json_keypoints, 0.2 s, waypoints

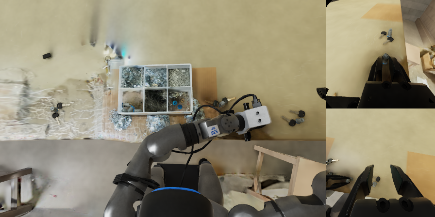R 327 -390 129, 63 11 -77, 18 -98 0, 36. L 260 -262 22, 15 -88 -46, -98 -17 2, 13. Camera 150 6 701, 21 6 -97, 1 -100 -6
{"right": {"points": [251.6, -403.3, 221.8, 321.8, -362.0, 129.4, 331.7, -417.1, 129.2]}, "left": {"points": [242.4, -156.5, 77.3, 243.5, -264.5, 22.4, 276.2, -258.7, 21.8]}}

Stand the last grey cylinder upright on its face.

{"right": {"points": [251.6, -403.1, 221.8, 321.8, -361.7, 129.4, 331.8, -417.1, 129.3]}, "left": {"points": [244.2, -156.7, 78.0, 251.5, -263.8, 23.5, 271.2, -260.4, 23.0]}}
